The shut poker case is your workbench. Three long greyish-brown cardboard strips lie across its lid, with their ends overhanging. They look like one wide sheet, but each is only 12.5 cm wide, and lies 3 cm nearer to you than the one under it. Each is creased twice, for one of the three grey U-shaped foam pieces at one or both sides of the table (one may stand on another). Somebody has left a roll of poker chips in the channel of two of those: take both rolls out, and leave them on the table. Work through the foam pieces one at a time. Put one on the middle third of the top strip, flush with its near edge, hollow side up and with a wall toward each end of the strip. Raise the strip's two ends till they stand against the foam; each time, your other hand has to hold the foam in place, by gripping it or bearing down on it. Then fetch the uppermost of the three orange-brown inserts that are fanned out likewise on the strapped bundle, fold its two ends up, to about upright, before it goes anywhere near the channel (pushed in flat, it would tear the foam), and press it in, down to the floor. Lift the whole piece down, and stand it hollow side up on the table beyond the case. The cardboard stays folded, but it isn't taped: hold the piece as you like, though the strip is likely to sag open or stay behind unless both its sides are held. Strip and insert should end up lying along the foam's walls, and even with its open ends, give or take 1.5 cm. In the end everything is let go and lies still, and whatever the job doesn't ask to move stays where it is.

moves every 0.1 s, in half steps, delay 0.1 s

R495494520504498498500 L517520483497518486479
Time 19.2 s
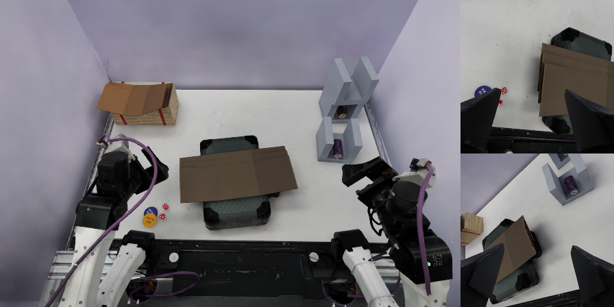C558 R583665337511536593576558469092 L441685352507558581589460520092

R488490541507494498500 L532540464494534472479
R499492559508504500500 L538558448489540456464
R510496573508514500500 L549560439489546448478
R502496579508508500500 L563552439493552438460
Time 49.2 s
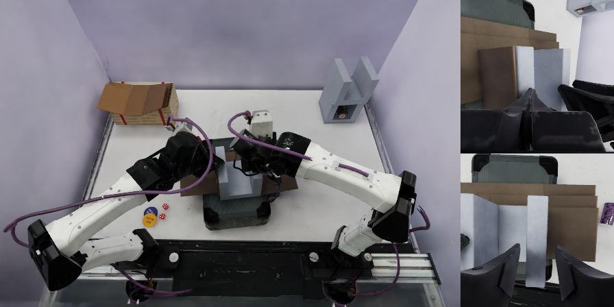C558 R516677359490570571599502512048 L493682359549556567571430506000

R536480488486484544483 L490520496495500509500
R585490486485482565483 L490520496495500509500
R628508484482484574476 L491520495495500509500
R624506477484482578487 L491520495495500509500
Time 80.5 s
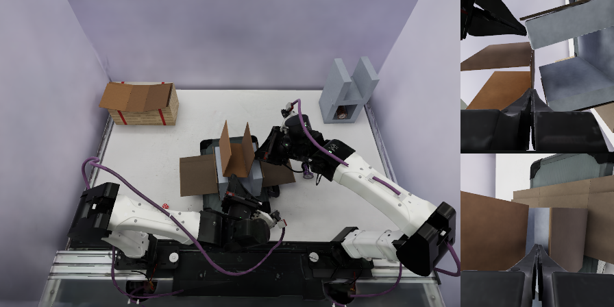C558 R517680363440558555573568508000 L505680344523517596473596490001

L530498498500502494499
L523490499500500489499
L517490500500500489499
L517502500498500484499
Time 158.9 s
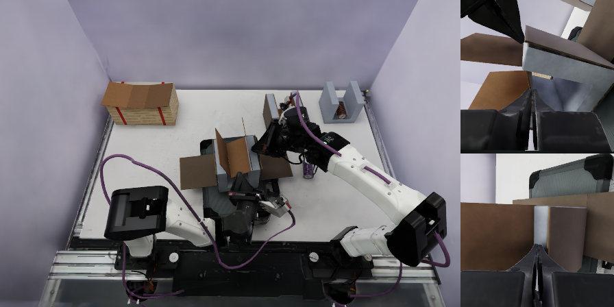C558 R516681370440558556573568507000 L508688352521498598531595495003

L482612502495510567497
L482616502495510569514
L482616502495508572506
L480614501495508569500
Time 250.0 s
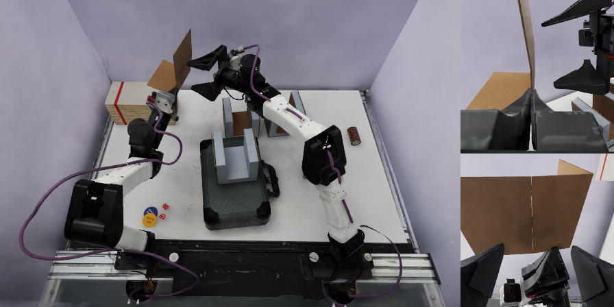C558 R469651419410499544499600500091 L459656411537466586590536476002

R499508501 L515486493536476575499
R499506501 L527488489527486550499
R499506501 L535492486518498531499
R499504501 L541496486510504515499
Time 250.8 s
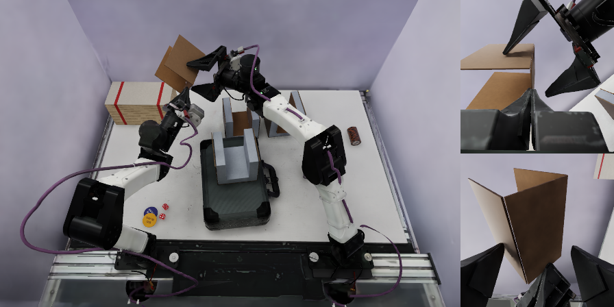C558 R469651419410500544500600499091 L469654408546466582573567487002

hold
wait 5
R515496490501500501500 L493498502501498499499
R532488481504498501500 L487498505501496499499
R560492469503498500500 L482500508501494501499
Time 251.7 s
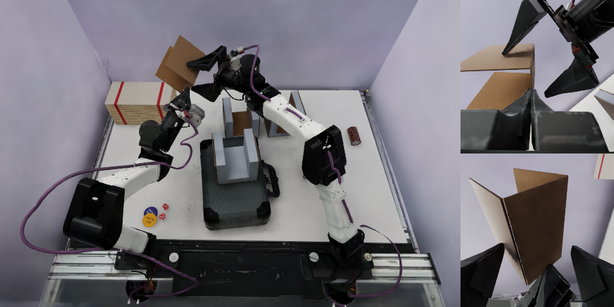C558 R470652418410500543500600499091 L469654408547466582573567487002

R584488461503498497500 L475504509500492503499
R600496449505500486492 L469518509496484513499
R613508450508504474492 L465534508492478526499
R612532440512508456477 L482546472487470551499
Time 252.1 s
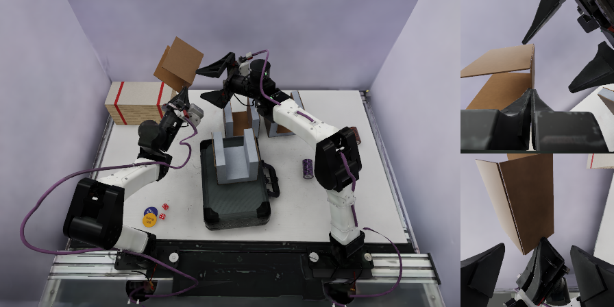C558 R481652411410505543504600498084 L467654408545467583571570489002

R604558431511508442482 L494552436486462573499
R600580424509508432470 L513560399484462592499
R601596425506510426481 L531572383482464607499
R606606426504512424470 L527592388478458617499
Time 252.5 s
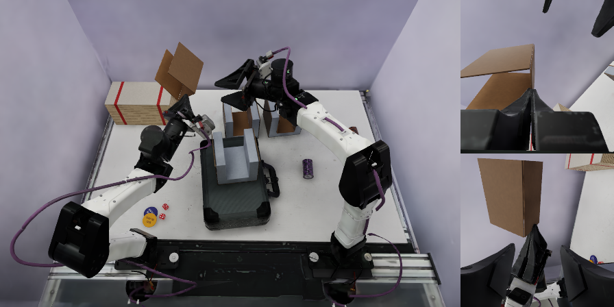C558 R495653399414522546527596506050 L472652394544479587547588498002

R610612425501514424482 L518610393474454624499
R611608426501514424470 L516614399473450618499
R611604426502514425481 L509596404479450607499
R596592437504514435472 L515566415488452580499
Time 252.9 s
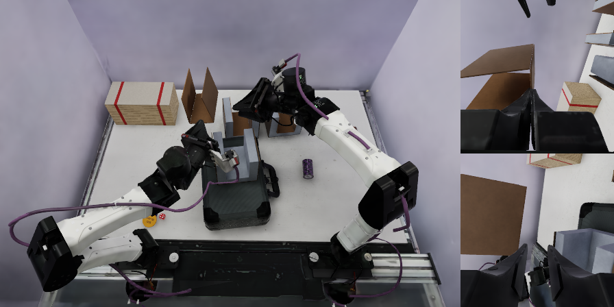C558 R508661388427543553555583508016 L484664374539507592500600492001

R579586440504512443484 L525536427497456555499
R543586455502506460492 L545524444501464531499
R516588468499504475500 L562524452502474516499
R505590483497502483500 L560526463502482504499
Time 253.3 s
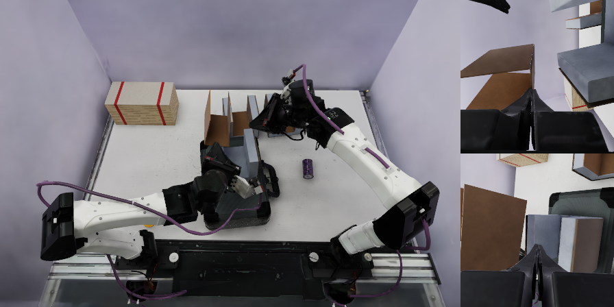C558 R515667379437553557569572509000 L496669363528516595477597490001

R501584493497502489500 L554528469501488499499
R503566500500502492500 L531530482501490496499
R506552503 L515528493503490491499
R506542500 L503534500501490493499
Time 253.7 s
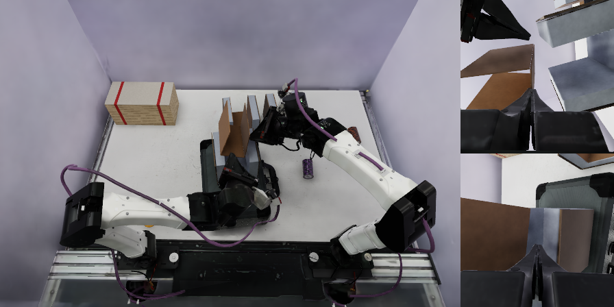C558 R515677378439557555571570507000 L504675358528517595474596490002

R507538498500502494500 L494542500500490497499
R507530498 L492544500500492500499
R507524498 L487540499500492503499
R507524498 L487530499500494503499
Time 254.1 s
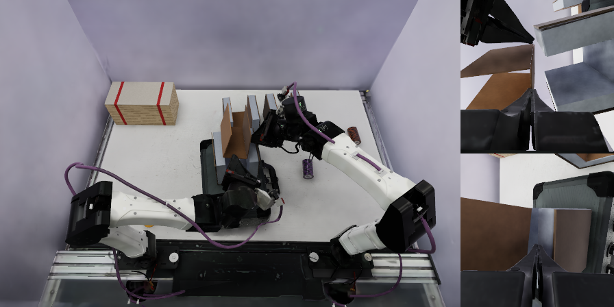C558 R515679378439557555571570507000 L505677359527517595476597490002

R507524498 L489522500500494503499
R507524498 L489522500500494503499
R507524498 L489522500502494504499
R507522498 L489520500502494504499
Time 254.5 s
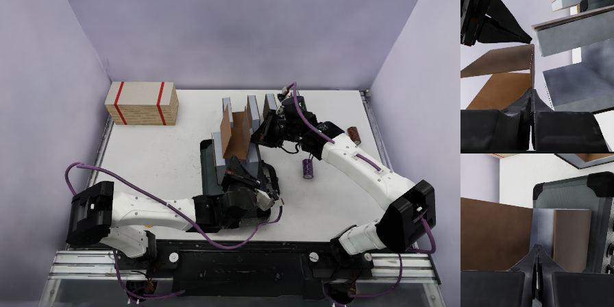C558 R515680378440558555572569506000 L504678359526516595477597490002

R504514498 L492514500500494503499
R504512498 L496506499
R504512498
R504510498
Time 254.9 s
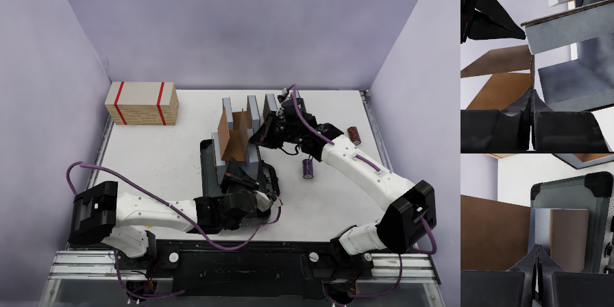C558 R515681378440557556572569507000 L503680359524516596477597489002

R504510498
R504510498
R503508497
R503508497
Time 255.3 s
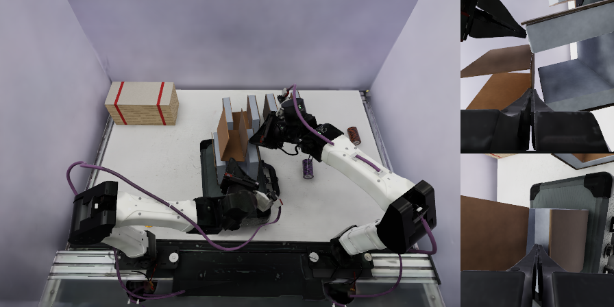C558 R515681378440557556572569507000 L503680359523516596477597489002

R503508497
R503508497
R503508497 L501496501
R501506499 L503496500
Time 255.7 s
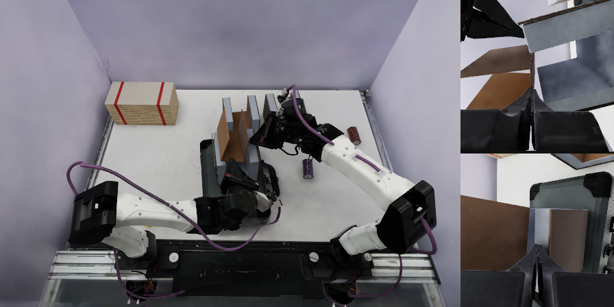C558 R515681378440557556573568507000 L503680359523517596475596489002

R501506499 L503494500
R501506499 L503494500
R501506499 L503494500
R501506499 L504494501
R501506499 L503494500
R501506499 L501496501
R501506499
R501506499
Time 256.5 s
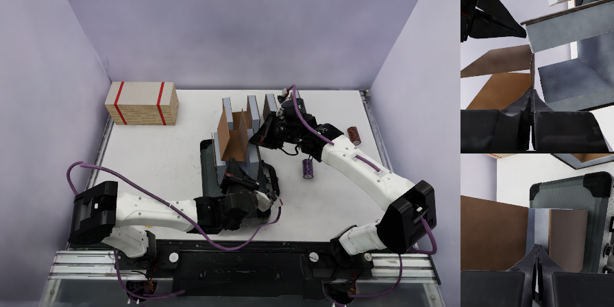C558 R515681378441558556573568507000 L503680359523517596476596489002

R501506499
R501504499
R501504499
R501504499 L516500501501502501499
R501504499 L530502501
R501504499 L533502501
R501504499 L527502501
R501504499 L516502498
L510502498501502496499
